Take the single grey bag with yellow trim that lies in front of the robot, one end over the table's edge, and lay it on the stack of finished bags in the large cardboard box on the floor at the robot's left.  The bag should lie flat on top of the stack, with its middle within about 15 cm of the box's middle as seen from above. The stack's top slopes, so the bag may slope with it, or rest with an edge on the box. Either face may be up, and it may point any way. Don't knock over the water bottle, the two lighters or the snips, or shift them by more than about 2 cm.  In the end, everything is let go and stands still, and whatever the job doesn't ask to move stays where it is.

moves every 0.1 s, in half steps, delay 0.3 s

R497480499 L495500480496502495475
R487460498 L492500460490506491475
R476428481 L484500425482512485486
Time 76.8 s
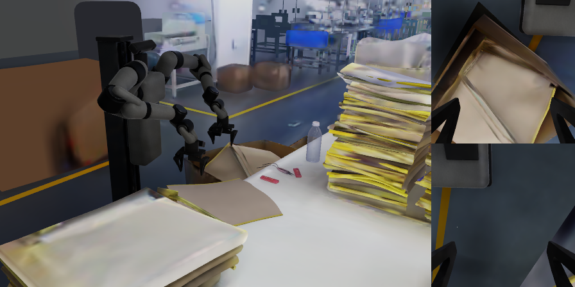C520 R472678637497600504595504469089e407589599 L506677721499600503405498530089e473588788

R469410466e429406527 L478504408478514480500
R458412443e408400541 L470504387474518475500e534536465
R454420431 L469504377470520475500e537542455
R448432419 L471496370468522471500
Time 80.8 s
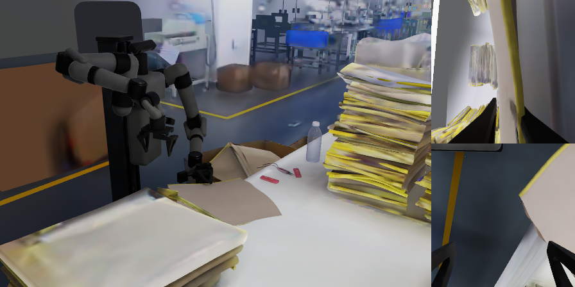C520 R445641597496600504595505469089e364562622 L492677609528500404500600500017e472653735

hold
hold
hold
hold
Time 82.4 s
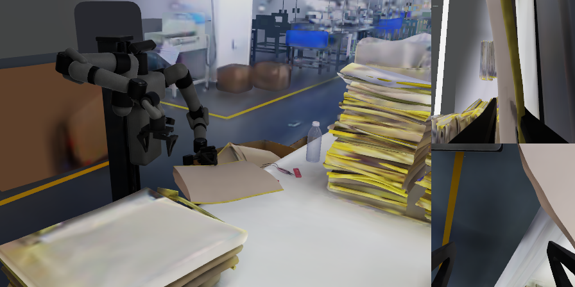C520 R445641597496600504595505469089e364562622 L496667634526496403504600497017e472646761

L496526633499496503490
L501528633499490503490
L495530629498490505490e347538559
L492532626497488510490
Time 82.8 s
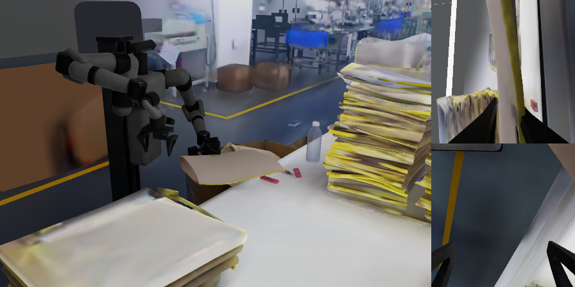C520 R445641597496600504595505469089e364562622 L501665660529491405509599494017e462642781

L498526626496484512490
L504518624495482510490
L507510621493480509490e373526471
L514502622494476506490
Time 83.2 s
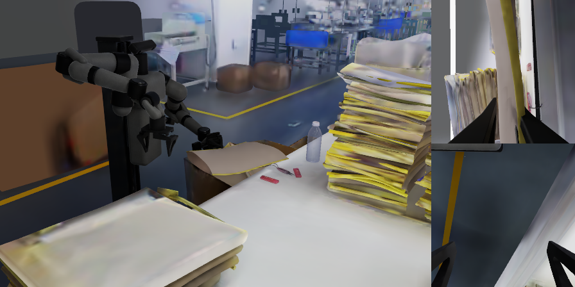C520 R445641597496600504595505469089e364562622 L505668686537491407511599495017e436648791

L518504627494474506490
L515504631494472506490e419514457
L511502632494470506490
L507502631494468506490
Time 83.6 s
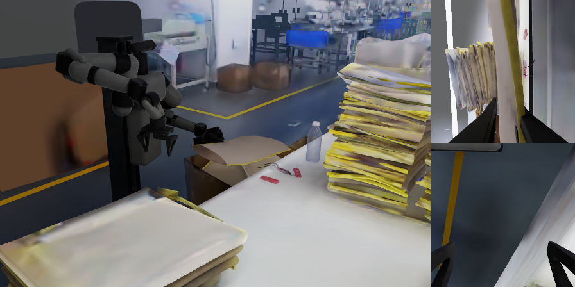C520 R445641597496600504595505469089e364562622 L507668710549491413510599496017e413652787

L507504631494466506490e453534417
L505504632493464505490
L501504633495464504490
L497512628498464507490e486514456
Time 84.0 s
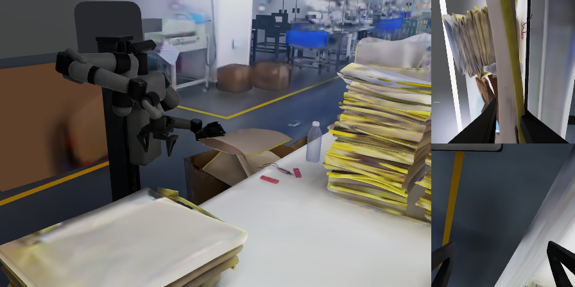C520 R445641597496600504595505469089e364562622 L509669735565492425508600496017e400656777

L495522629499462509490e491514457
L498532626501460510490
L501538623503460509490
L507552614507458514490e518522466
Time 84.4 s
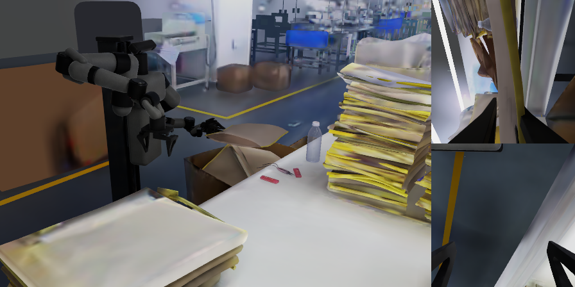C520 R445641597496600504595505469089e364562622 L509672761582496444504600498017e395659767

L509564614510458516490e529528458
L516566592509462514490
L520564580509464514490
L527566563510468516490e547526466
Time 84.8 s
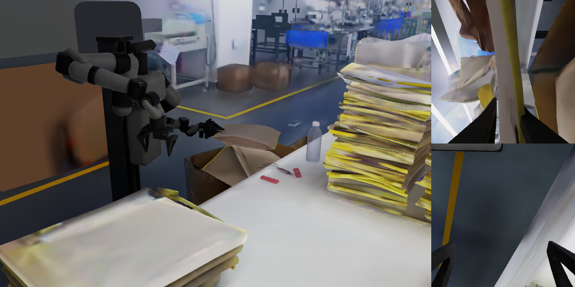C520 R445641597496600504595505469089e364562622 L509682784594507468493600504016e396662761

L531568546509474514490e555530463
L539562526507478513490
L542552517507480513490
L539546503503486509490
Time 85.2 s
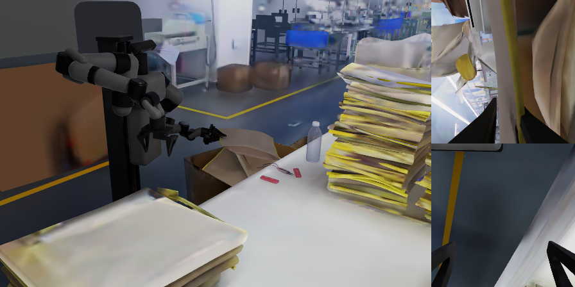C520 R445641597496600504595505469089e364562622 L513696798597521491480598509016e403666755

L536538500502490506490
L525536504501492504490e535510490
L519532506e530506496
L515524505
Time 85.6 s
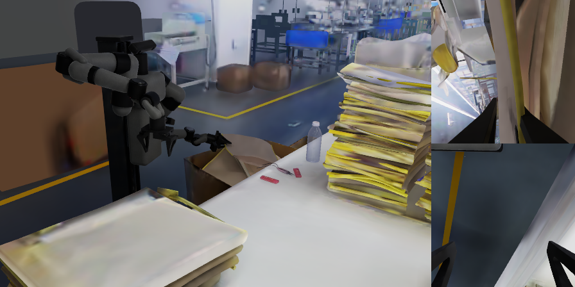C520 R445641597496600504595505469089e364562622 L520707801595530503470595512016e410669751

L509522507
L503518509
L503518508
L500514506
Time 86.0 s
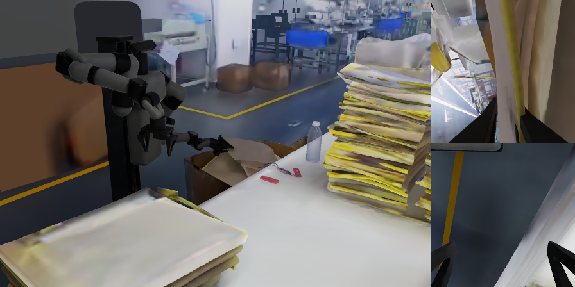C520 R445641597496600504595505469089e364562622 L523713801595531505469595511016e415671750

L498510507
L496508508
L496508508
L496508508
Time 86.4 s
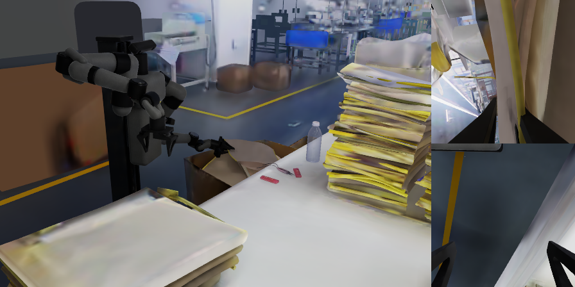C520 R445641597496600504595505469089e364562622 L524715801595530505470595511016e416671751

L498508505
L498506505
L498506505
L499504503
hold
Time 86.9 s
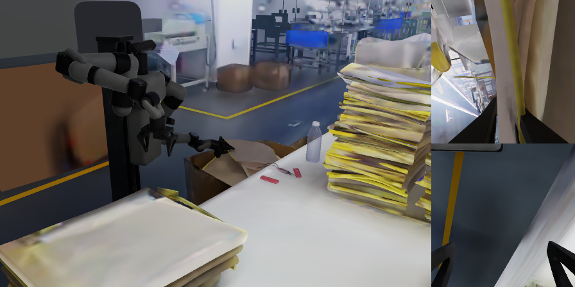C520 R445641597496600504595505469089e364562622 L524715801595530505470595511016e417671751

L500500500500500500528
L500500500500500500528
L500500500500500500523
L499498498500500500505
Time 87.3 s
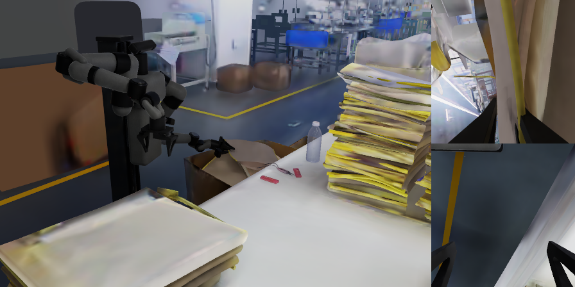C520 R445641597496600504595505469089e364562622 L524715802595530506470595511018e417671752

hold
hold
hold
L480492499
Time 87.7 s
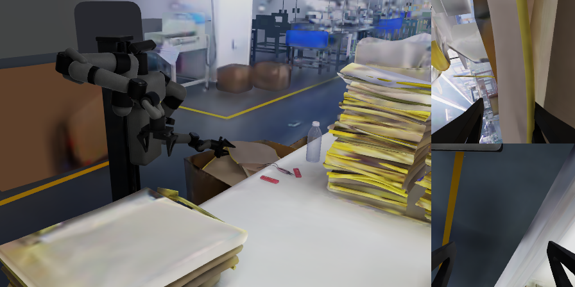C520 R445641597496600504595505469089e364562622 L524715802595530506470595511042e417671752

L461484497
L433466496498500501540
L421452492497502499540
L429434491497502499534
